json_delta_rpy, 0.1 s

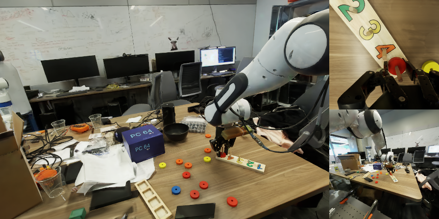R 707 -34 27, 0 0 -100, -5 100 0, 36. Camera 90 385 538, 92 -21 -33, -25 -96 -9

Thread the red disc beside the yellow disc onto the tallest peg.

{"arm": {"position": {"x": 0.1, "y": -0.4, "z": -0.2}, "grip": 0.00}}
